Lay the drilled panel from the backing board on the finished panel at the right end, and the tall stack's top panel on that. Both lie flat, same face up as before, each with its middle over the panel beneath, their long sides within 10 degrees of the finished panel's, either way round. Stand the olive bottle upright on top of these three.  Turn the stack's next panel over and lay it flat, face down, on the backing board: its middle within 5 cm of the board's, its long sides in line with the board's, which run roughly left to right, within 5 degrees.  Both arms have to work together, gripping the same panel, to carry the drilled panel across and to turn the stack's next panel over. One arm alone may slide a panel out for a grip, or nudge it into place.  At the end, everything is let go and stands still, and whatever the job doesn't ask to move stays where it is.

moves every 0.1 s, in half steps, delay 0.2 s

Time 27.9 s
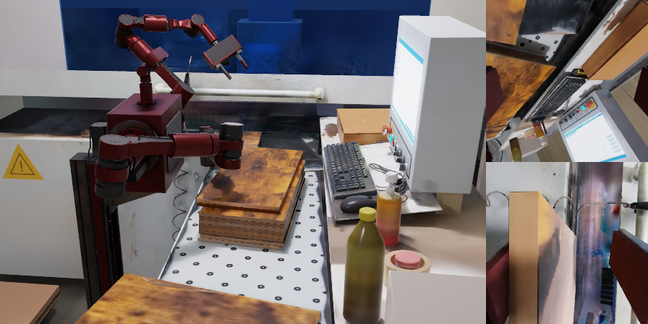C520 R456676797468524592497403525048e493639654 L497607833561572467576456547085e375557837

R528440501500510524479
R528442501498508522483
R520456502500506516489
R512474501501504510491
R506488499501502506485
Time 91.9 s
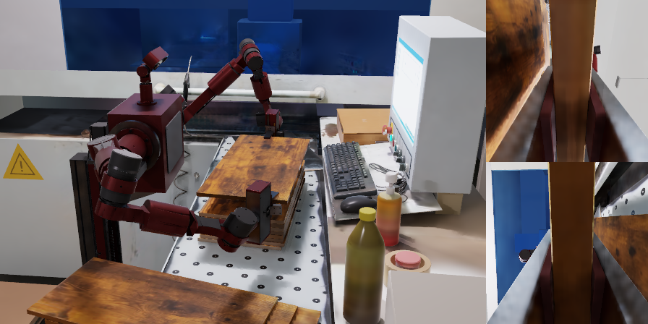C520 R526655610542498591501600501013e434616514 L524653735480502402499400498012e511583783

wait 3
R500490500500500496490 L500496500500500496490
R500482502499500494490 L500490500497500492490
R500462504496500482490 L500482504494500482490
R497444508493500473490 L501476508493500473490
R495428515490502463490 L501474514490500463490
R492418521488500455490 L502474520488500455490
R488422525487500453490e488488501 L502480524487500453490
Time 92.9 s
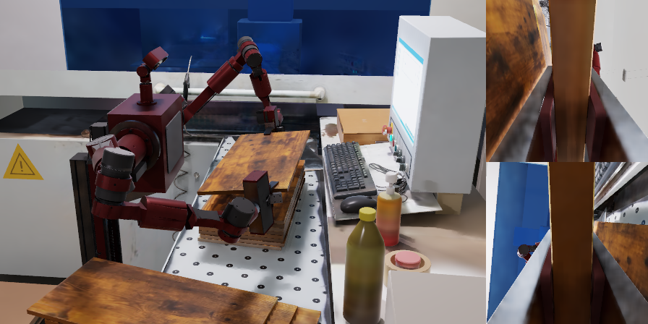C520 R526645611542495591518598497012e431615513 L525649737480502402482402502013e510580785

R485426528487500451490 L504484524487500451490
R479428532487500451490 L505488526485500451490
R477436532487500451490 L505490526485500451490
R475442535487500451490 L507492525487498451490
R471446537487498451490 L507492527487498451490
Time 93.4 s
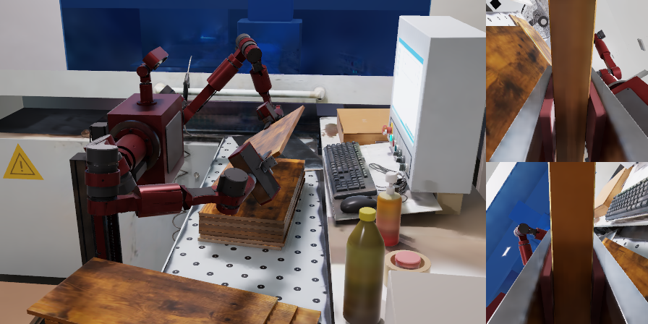C520 R522625619538488592560579486012e428613513 L526645743480498402440421514012e510578794

R469452537487498453490 L507494527485498453490
R468456539487498451490 L508498525485498451490
R466464540487498451490 L509500527487498451490
R462468540487498451490 L509500527487498451490
R460476540487498451490 L511500527485498451490
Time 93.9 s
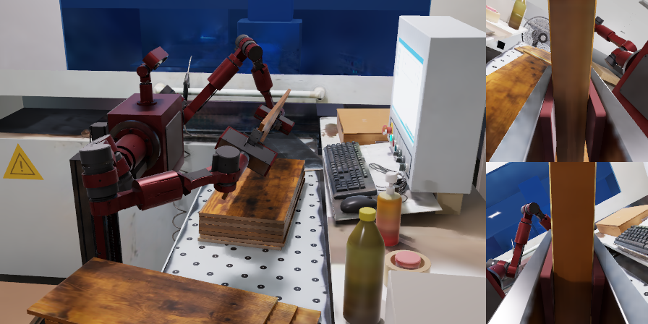C520 R513612629529484594589540479012e429613513 L528643750480495402411460521012e511578804

R460482542487498453490 L509502527485498453490
R460488542485498453490 L509504527487496451490
R460494540485496451490 L509504527487496451490
R460504540487496449490 L509506527485496451490
R462510540487496451490 L509508527485496451490
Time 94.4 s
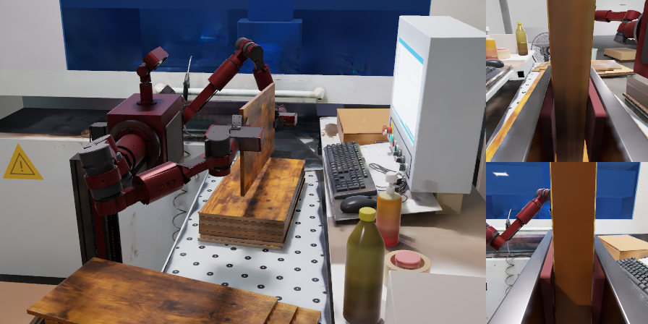C520 R502606641519485597598492479012e431613514 L530644757479493403402507521012e511581815

R463518538487496453490 L509510527487496451490
R463522538487496451490 L509510527487496451490
R465530538487496451490 L509512527485496451490
R467538535485494451490 L507516527485494451490
R469546535485494451490 L505522528487494451490
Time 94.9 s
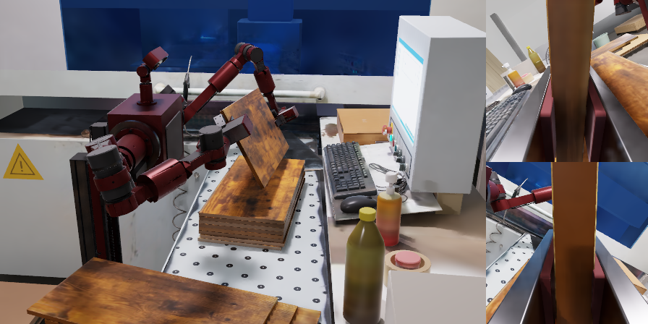C520 R492611652510491599583446487012e437614515 L533647765479491403417554513012e511586827

R473552533487494451490 L507522525487496451490
R477560530487494451490 L507528525487494451490
R479566528487494451490 L505532526487494453490
R482578526487494453490 L503540526487494451490
R486588523489494453490 L503548526487494451490
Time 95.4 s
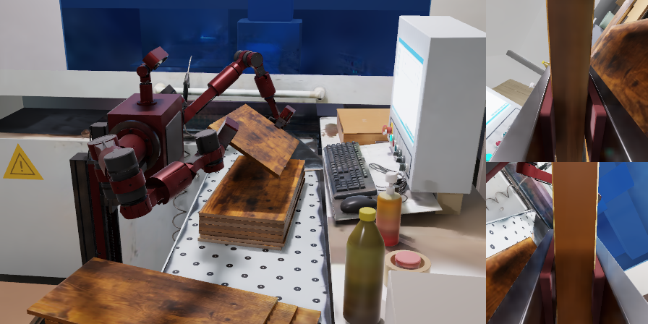C520 R484624660502501600550413500012e444617517 L534653772478489403450587501013e511594838

R490594519490494457490 L502556520488494457490
R493598515490494459490 L502564518488494461490
R497584508493496471490 L499558512493496473490
R498566504496498480490 L499548506496498480490
R500544502497498488490 L500534502497498488490
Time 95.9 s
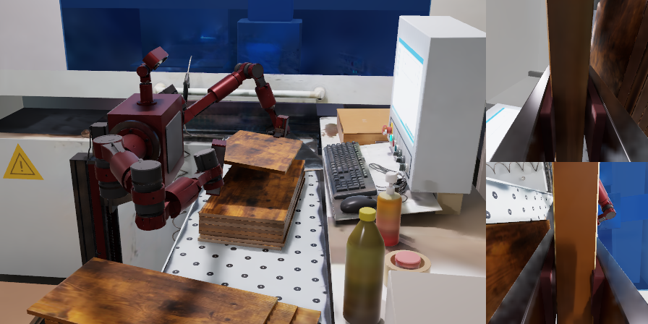C520 R481648665499511599511401511012e452625520 L535667777478487403489599489012e512608847

R500530500 L500524500497498494490
R500514500498500498490 L500512500500500496514
R500504500494500499490
R500502500494500499490 L500500500500500500515
R502500500494500499490 L500498500500500500509
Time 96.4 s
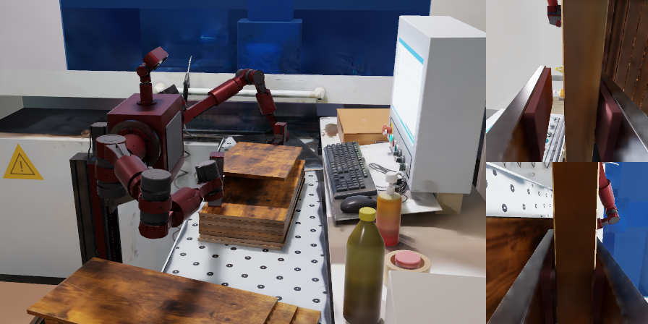C520 R481657665499514599504401514012e454629520 L535674778478488403496599488025e513615848

R502500500494500501490 L500498500500500498523
R500500500494500503490 L500500500498500500521
L500500500500500500524
L500498500500500500519
hold
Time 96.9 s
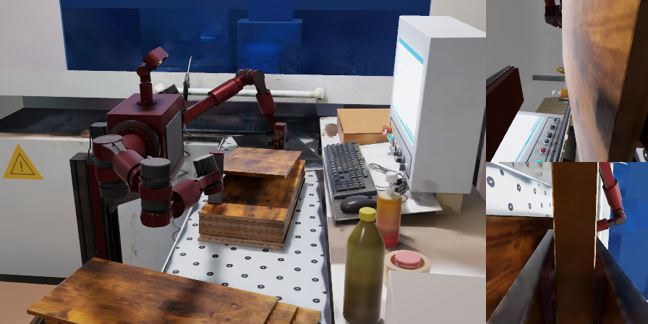C520 R481657666498519598505402519013e455623521 L535674778478488403497599488067e513615848

hold
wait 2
L501500512
L504500524
L510500541500500500509
L514498557500500500509
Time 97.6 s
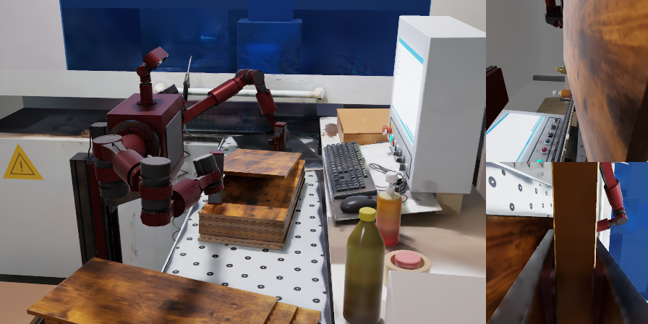C520 R481657666498519598504402519012e455623521 L535673779478487403497599488080e513614849

L507484550508500499506
L500470536514500499500
L493454515520498496500
L488444497526498495500
L483430492532500495500
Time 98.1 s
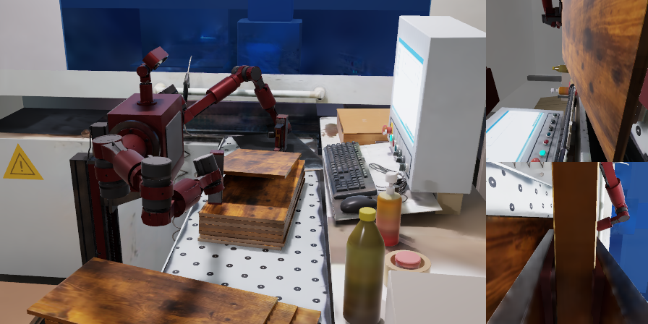C520 R481657666498519598504402519012e455623522 L536669790478494403498600495091e508608853

L481416490538502494500
L483422492534500495500
L485434491529500493500
L487460495520500496500
L493474495512500499500
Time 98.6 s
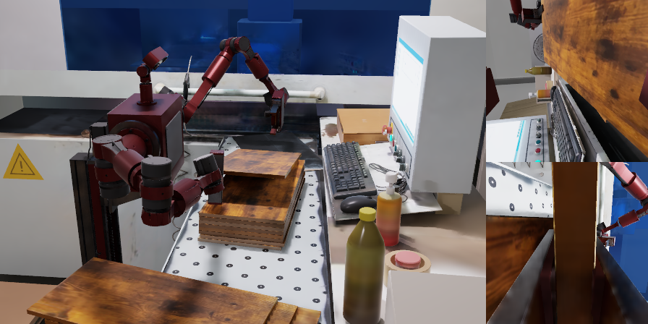C520 R481657666498519598504402519012e455623522 L532651788478524405501597524092e496578847

L498488498
hold
hold
hold
R501498512498500500490 L498498504504500502500
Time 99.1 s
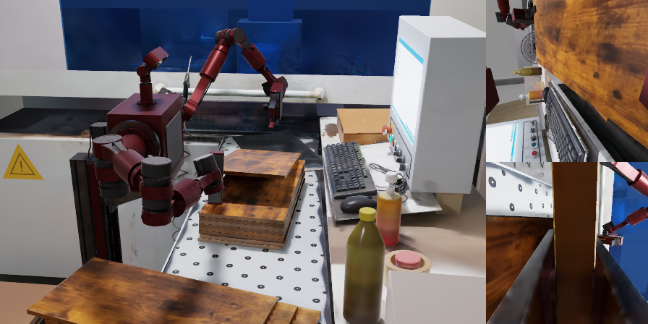C520 R481657666498519598504402519012e456622522 L531646787479531407502595532092e491568842

R503496526 L497496510509498505500
R502492540496500500490 L494492525521496514494
R503492550494502501490 L494490537530494519494
R503488572490502503490 L492486543534492521491
R501482592486500503490 L491486547538492522492
R501478608482498502490 L489486547541492524492
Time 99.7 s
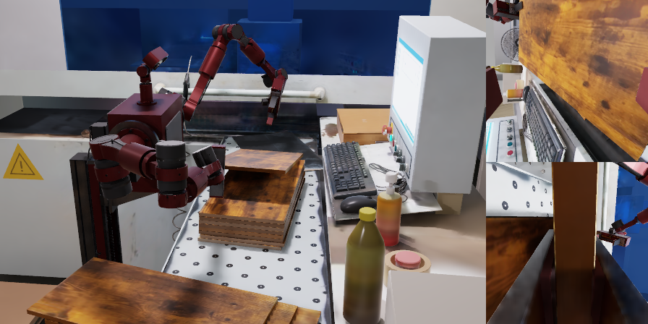C520 R482655675500523597505403523012e465612532 L529644794478544413489587547085e489563836

R499480617480498504490 L486488546541492524493
R500480619482498504490 L478492540541492524493
R497482617484498504490 L473498533539492524494
R497482615488498501490 L467506529539492524494
R500480621494500499490 L458512526541492524500
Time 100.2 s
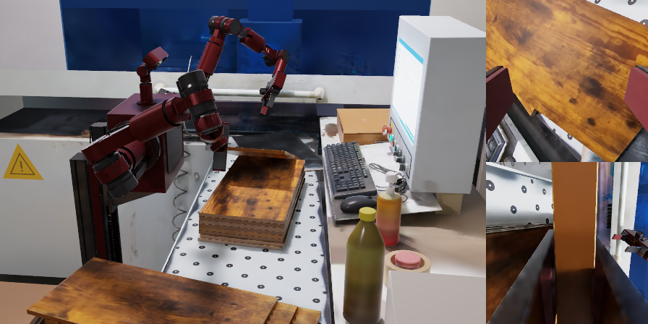C520 R483650704498538593509408538012e480581568 L525642805470568433466559574071e487556820

R496488619494498501490 L456514520541492524500
R494490619 L454516519541492524500
R494492619 L456516518536492523494
R494496621498496498490 L459514516532492523494
R494504619 L473508511524496516500
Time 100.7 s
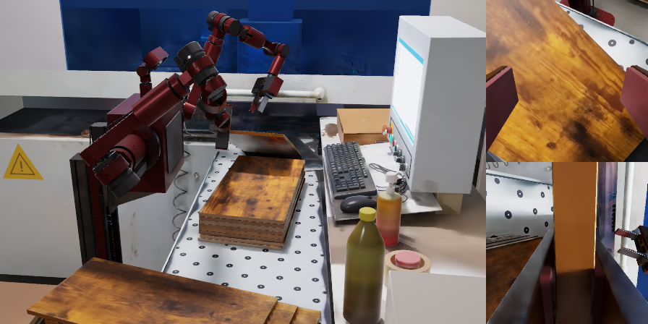C520 R484645736498543590511410543012e480569604 L513645812458580458451519585065e487554802

R489512616500498500490 L485506508515498509500
R489522614504498498490 L492504503506498503500
R491528613506496497490
R491544609510496497490
R490560601514498497490
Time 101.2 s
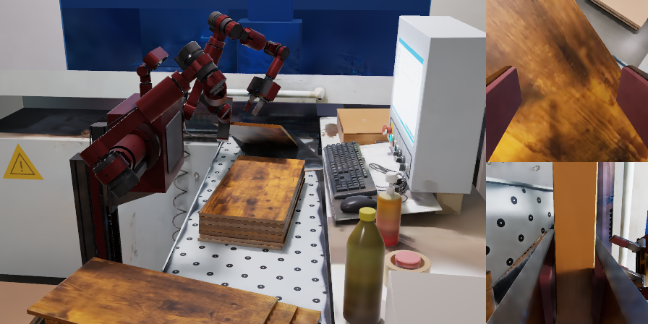C520 R484646767497542591510410542013e479574633 L508647814450581469447500585062e489555792

R488572584516498496490
R488578567516498496490
R491570547516498496490
R493562529514498497490
R496542517508500497490
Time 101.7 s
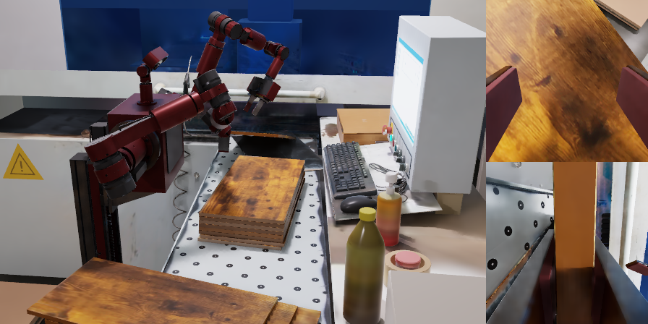C520 R482663790497529596506405529013e487599651 L508647814450581469447500585062e489555792

R495526509504500500490e507540507
R496518504500500498514
R496516502498498496500
R494516501494498497514
R496518500492500497507e484480518
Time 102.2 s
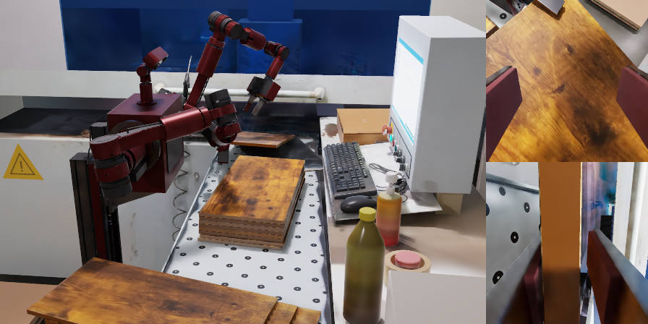C520 R481673793496525597505403525025e490613654 L508647814450581469447500585062e489555792

R496518502494500497522
R492518501493498495520
R494520501491498495524
R494522501492500497519
R496534500488500497513
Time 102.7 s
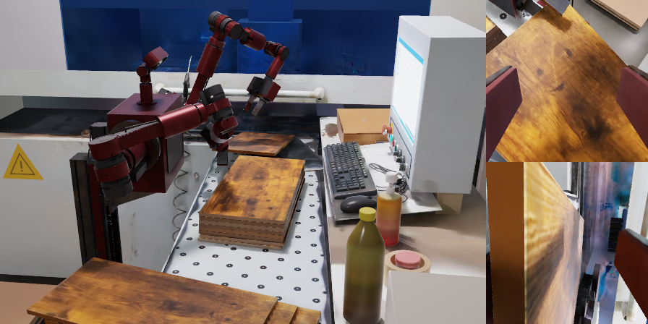C520 R480678793496532595501405532065e487610658 L508647814450581469447500585061e489555792

R496544498486498497509
R498548498486498497507
R498548498484500500505
R497536490488500501500
R496524484494500499500
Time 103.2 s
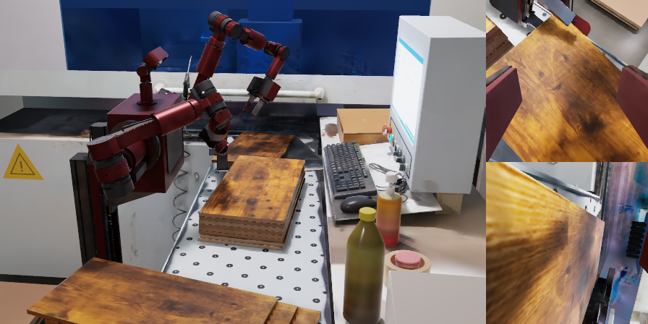C520 R479688793496543590499410543090e482607663 L508647814450581469447500585061e489555792

R496512476
R495502472
R497500468
R499500470
R499498472
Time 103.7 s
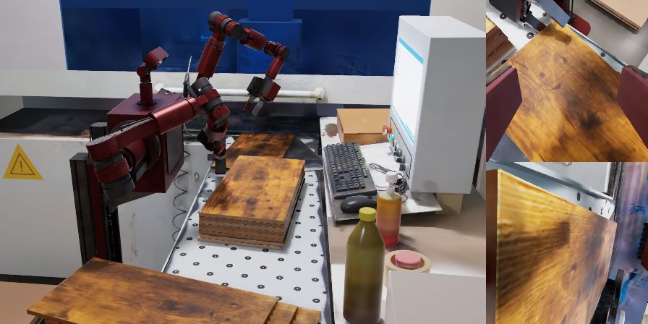C520 R477692788497547588498412547092e481604664 L508647814450581469447500585061e489555792

R497496470
R495478472
R496460476
R495446474
R495434470
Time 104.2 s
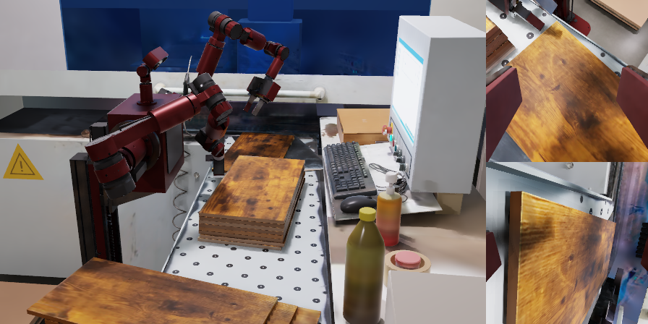C520 R476689780497547588498412547092e482598658 L508647814450581469447500585061e489555792

R497438472
R498448478
R499464486
R499476490
R499490494
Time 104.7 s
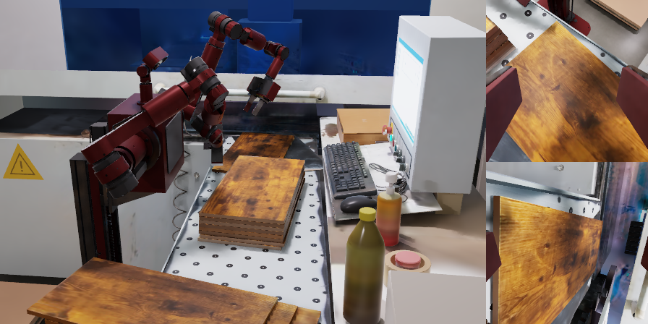C520 R475674774497546589498411546092e480585651 L508647814450581469447500585061e489555792

hold
hold
hold
R499496494 L496504496
R501490488500502502500 L489510491
R505478469 L476524480500496500500
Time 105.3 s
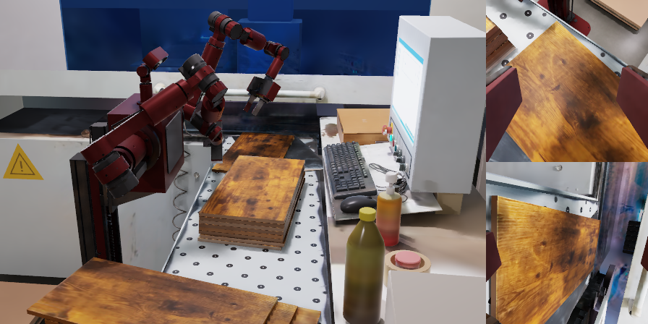C520 R475672772497546589498411546092e479582649 L508647814450581469447500585061e489555792

R506468455500504504500 L467536469
R506456439502506504500 L454550458500494500500
R509444427502506504500 L443560449500492500500
R513432408503506506500 L434566442500490500500
R514424396503508506500 L430572439500490500500
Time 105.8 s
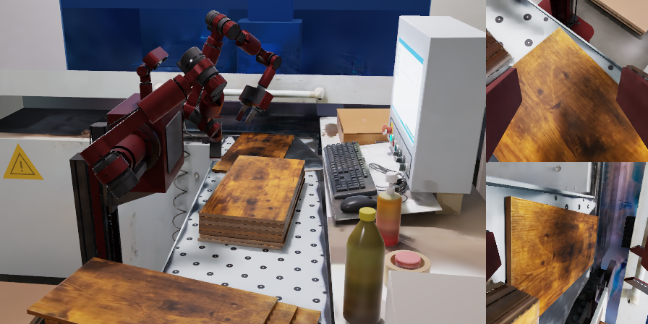C520 R476664761499546589502411546092e478575637 L498657806451581467443500582061e487554786

R521428385502510502500 L430574437500490500500
R525434381500510498500 L432572438502490500500
R530446376495510490500 L432572438500490500500
R535452368495512486500 L432572440500492500500
R539466362490512481500 L443566449500492500500
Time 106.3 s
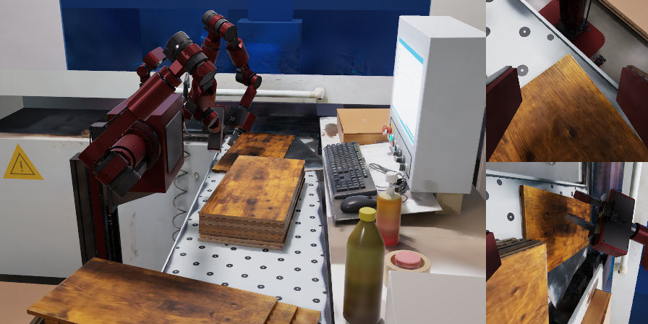C520 R480646732505545589507411545092e471560607 L480676789455581462436500577061e485555778

R545476359486512475500 L452562458500492500500
R546484357485512471500 L474564476
R547490361485512469500 L495564494
R549488359483514470500 L506552503
R547490359483514472500 L511536507
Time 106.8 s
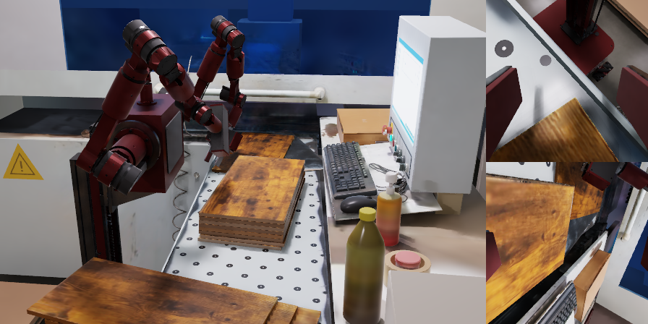C520 R491640694525552582494417555092e448549580 L468694779458581460431500573061e493562777

R544490369485512473500 L521518510
R540490374485510473500 L529506511500498500500
R541492367483510473500 L545500506500492500500
R543492359483512473500 L554500501500490500500
R540492357484512475500 L560500500500492500500
